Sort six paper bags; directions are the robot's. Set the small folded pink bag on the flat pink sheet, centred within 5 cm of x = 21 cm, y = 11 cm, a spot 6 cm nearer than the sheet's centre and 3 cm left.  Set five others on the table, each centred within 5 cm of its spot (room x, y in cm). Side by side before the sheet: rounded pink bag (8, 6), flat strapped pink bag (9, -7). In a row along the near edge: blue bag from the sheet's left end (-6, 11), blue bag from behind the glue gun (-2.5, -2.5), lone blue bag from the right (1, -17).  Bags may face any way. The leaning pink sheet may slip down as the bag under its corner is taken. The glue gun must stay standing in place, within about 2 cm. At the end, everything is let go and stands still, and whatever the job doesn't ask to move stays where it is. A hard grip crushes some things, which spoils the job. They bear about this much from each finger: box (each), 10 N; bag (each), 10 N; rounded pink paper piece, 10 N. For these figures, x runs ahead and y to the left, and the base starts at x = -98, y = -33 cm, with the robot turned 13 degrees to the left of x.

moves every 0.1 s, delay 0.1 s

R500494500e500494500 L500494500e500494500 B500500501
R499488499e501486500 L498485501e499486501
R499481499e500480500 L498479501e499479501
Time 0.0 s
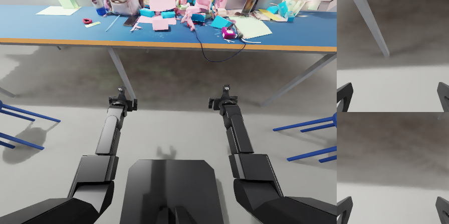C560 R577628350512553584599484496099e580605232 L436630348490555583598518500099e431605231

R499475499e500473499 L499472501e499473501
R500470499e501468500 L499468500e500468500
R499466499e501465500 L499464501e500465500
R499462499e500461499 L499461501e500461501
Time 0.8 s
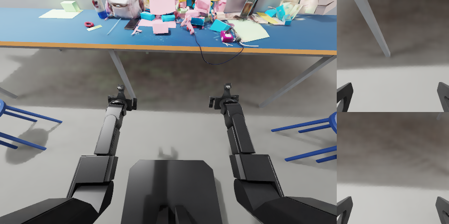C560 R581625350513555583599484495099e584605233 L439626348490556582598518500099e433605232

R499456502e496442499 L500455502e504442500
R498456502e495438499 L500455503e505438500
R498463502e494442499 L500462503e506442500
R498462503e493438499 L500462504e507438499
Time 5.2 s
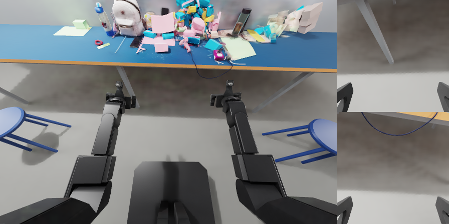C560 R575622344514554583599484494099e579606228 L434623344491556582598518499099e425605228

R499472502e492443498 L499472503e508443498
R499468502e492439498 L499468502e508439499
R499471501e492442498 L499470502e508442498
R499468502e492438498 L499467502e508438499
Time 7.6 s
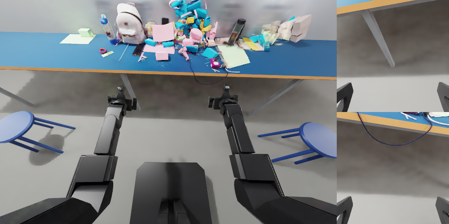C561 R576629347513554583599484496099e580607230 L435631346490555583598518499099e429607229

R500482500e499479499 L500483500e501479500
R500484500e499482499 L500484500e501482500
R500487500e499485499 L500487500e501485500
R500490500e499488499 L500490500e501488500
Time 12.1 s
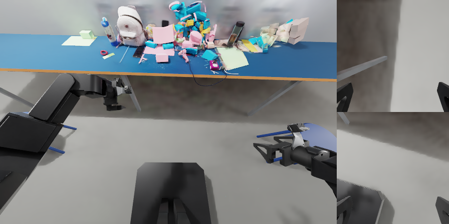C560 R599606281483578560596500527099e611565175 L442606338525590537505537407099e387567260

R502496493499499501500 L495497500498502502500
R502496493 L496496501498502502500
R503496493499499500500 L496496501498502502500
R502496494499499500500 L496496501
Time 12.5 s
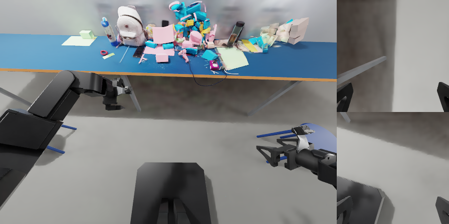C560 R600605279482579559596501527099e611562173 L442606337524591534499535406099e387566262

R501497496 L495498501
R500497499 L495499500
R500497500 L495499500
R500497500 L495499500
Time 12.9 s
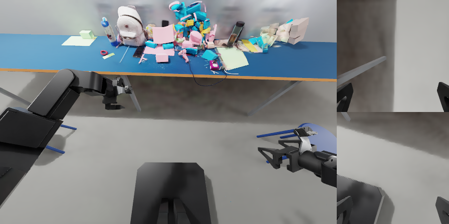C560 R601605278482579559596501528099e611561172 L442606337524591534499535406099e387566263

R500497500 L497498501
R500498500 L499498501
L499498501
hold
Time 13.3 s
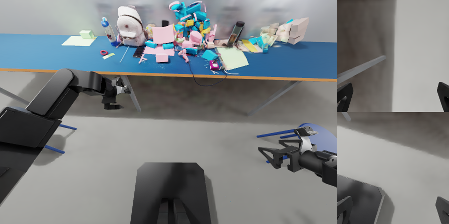C560 R600605279482579558596502528099e612561174 L441606338523591533500534406099e387565264

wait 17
B505500500
B510499500
B515499500
B519499500
B521499500
B521499500
B521498500
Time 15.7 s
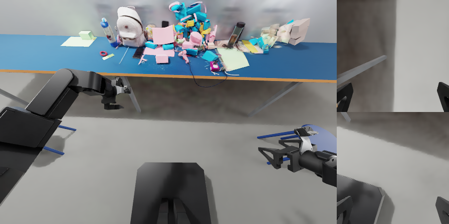C560 R603611279481579558596502528099e615567174 L444612338523591533500534406099e390571263

B521498500
B520498500
B520498500
B520498500
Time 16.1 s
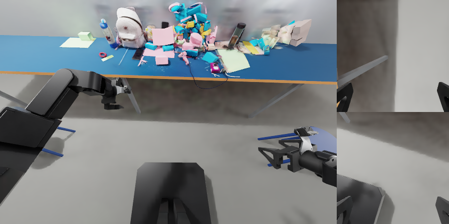C560 R603610276481579558596502529099e614566170 L443611335523591533500534406099e389570260

B521498500
B521498500
B521498500
B521498500
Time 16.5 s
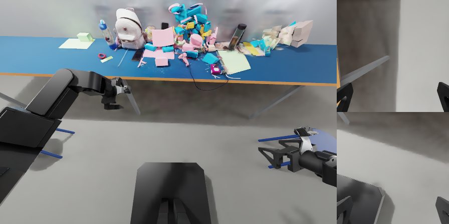C560 R604610276481579558596502529099e615565170 L444610335523591533500534406099e390570260

B521499500
B521499500
B520499500
B520498500
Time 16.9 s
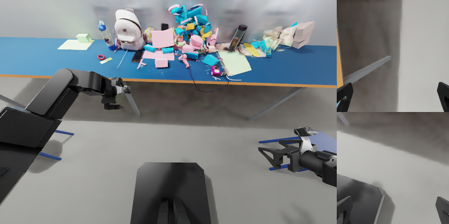C560 R604611279481579558596502529099e616567173 L444612338523591533500534406099e390572263

B520498500
B520498500
B521498500
B521498500
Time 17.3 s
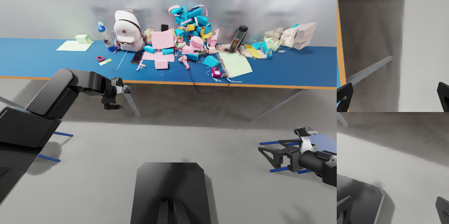C560 R601608273483579559596502527099e611564168 L443609336524591533498534406099e387568262

B521498500
B521498500
B521498500
B521498500
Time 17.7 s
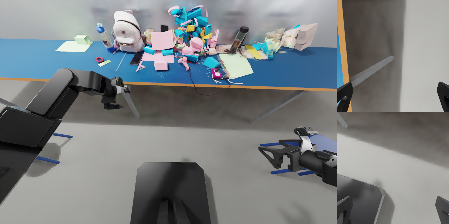C560 R601609275481579558596502528099e612565169 L441610334523591533500534406099e387570259

B521499500
B520499500
B520499500
B520498500
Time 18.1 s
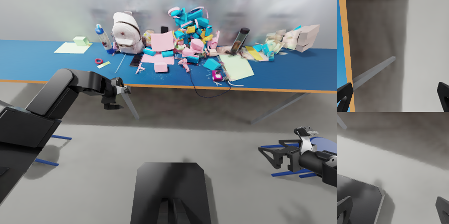C560 R601607274482579559596502527099e611563169 L442608336524591533499534406099e387567261

B520498500
B521498500
B521498500
B521498500
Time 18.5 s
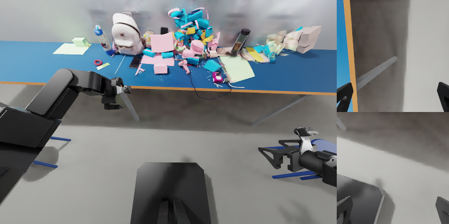C560 R602608275481579558596502529099e614564169 L443609333523591533500534406099e389568258

B521498500
B521498500
B520498500
B520498500
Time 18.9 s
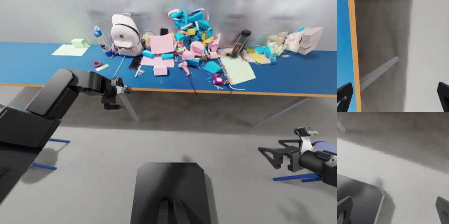C559 R605608277482579558596502528099e615563172 L446608338523591533499534406099e391568263

B520498500
B521499500
B521499501
B521499500
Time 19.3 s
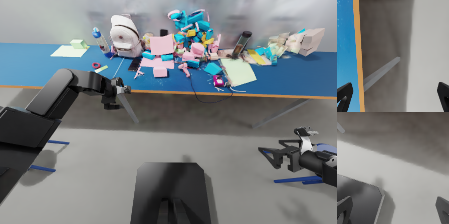C560 R599611277481579558596502529099e611566171 L440611336523591533500534406099e385571261

B521498500
B521498500
B520498500
B520498500
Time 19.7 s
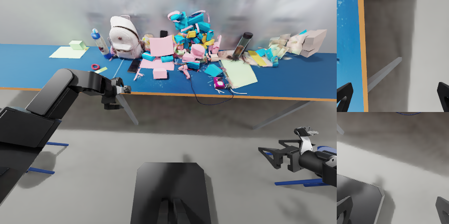C560 R602610275482579558596502528099e613566170 L442611335523591533500534406099e388571260

B520498500
B520498500
B521498500
B521498500
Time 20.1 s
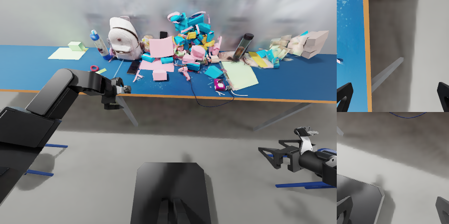C560 R607611275481579558596502529099e619567169 L447612333523591533501534406099e393571258

B521498500
B521498500
B521499500
B520499500
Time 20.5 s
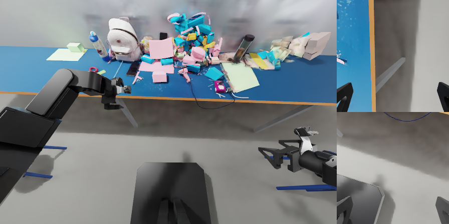C559 R604607276481579558596502529099e616563171 L445608335523591533500534406099e391568260

B520499500
B520498500
B521498500
B521498500
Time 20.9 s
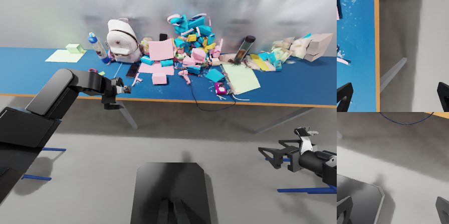C560 R605608271482579558596502528099e615564165 L446609331523591533499534406099e391569257

B521498500
B521498500
B521498500
B520498500
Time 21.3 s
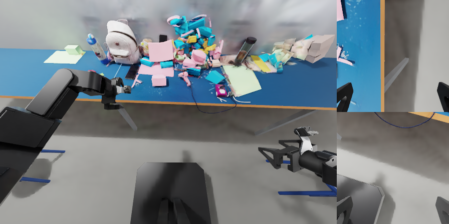C560 R603610278482579559596502527099e614566172 L445611339524591533499534406099e390570264

B520498500
B520498500
B520498500
B521499500
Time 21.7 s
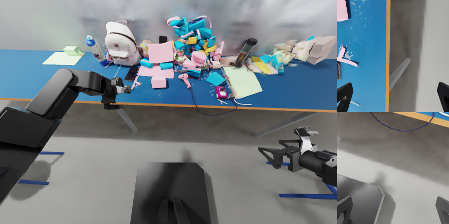C559 R604611272481579558596502529099e615566167 L444611332523591533500534406099e390571256

B521499500
B521499500
B521498500
B521498500
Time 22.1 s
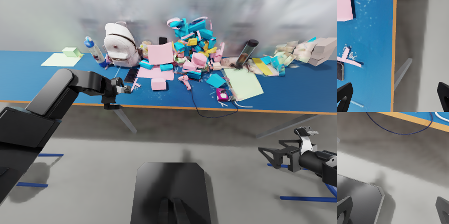C560 R604608276482579558596502528099e614564170 L445609336523591533499534406099e390569262

B521498500
B520498500
B520498500
B520498500
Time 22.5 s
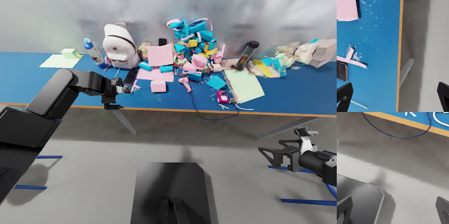C560 R602609276481579558596502529099e614564170 L442610335523591533500534406099e388569259

B520498500
B521498500
B521498500
B521499500
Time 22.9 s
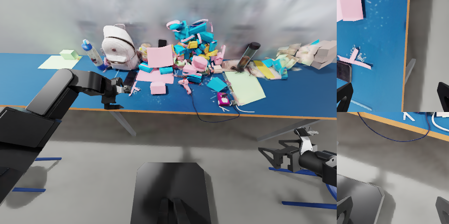C560 R605611276482579558596502528099e615567170 L445612336523591533499534406099e391571261

B521499500
B521499500
B521498500
B521498500
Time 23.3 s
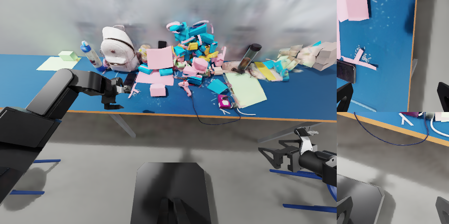C561 R602608275481579558596502529099e614564170 L442609334523591533500534406099e389569258

B520498500
B520498500
B520498500
B520498500
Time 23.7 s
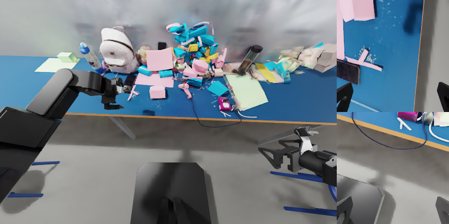C560 R602609277482579559596502527099e612565171 L443610338524591533499534406099e388569264

B521498500
B521498500
B521498500
B521498500
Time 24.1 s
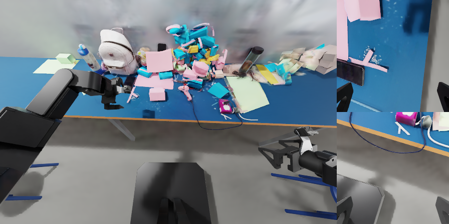C559 R603607277481579558596502529099e615563172 L443608335523591533501534406099e389568260

B521498500
B521499500
B521499500
B520499500
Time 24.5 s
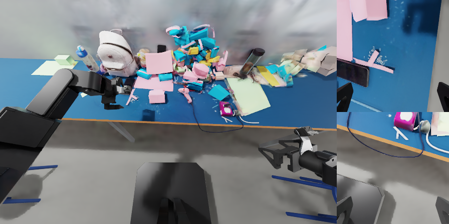C560 R601609274482579558596502528099e612565168 L441610334523591533499534406099e387569259

B520498500
B520498500
B520498500
B521498500
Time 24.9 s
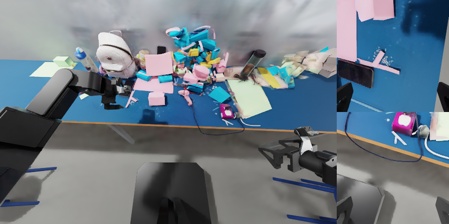C560 R602609273482579558596502528099e613565167 L443610334523591533499534406099e388569259

B521498500
B521498500
B521498500
B521498500
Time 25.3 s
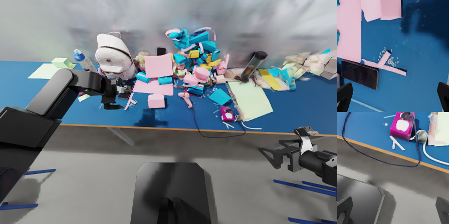C560 R604609274482579558596502528099e615565169 L444610334523591533500534406099e390569259

B520498500
B520498500
B520499500
B521499500
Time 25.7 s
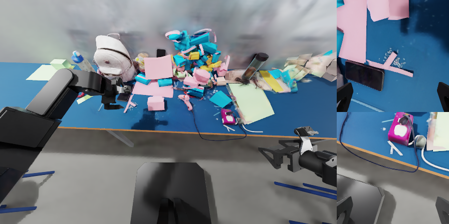C559 R603609279481579558596502529099e615565173 L443610337523591533500534406099e389569262

B521499500
B521498500
B521498500
B521498500
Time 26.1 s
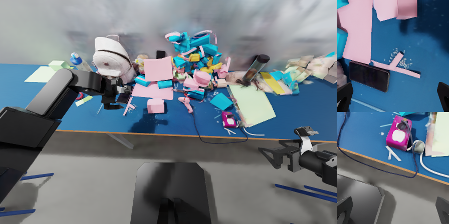C560 R603610275482579558596502528099e614565170 L444610335523591533500534406099e389570260

B521498500
B520498500
B520498500
B520498500
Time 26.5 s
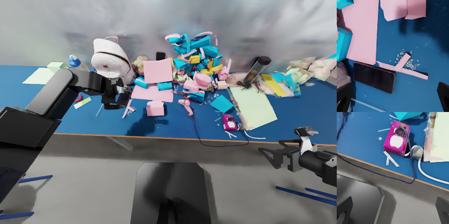C560 R604608276482579558596502528099e615564171 L444609336523591533500534406099e390568261

B520498500
B521498500
B521498500
B521499500
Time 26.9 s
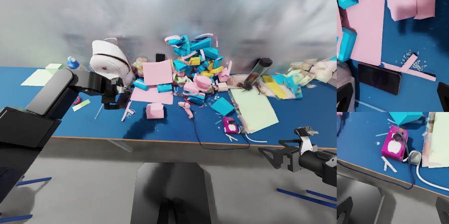C560 R601603275482579558596502528099e612559170 L442604335523591533499534406099e387563261

B521499500
B521499500
B521498500
B521498500
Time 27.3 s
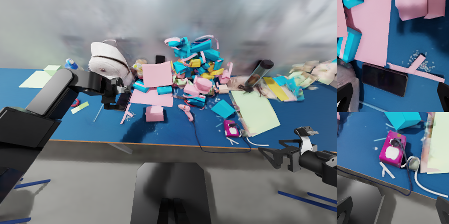C559 R599608282481579558596502528099e610564176 L439609341523591533500534406099e385568266

B520498500
B520498500
B520498500
B520498500
